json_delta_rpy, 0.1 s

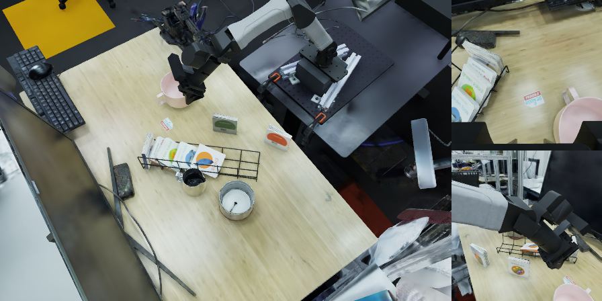R 527 -175 146, 63 -27 -73, -41 -91 -1, 33. Camera 942 470 1245, -30 -33 -89, -74 67 0

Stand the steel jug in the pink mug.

{"arm": {"position": {"x": 5.4, "y": 13.2, "z": -0.1}, "rotation": {"roll": -0.2, "pitch": -0.5, "yaw": 0.9}, "grip": 0.28}}
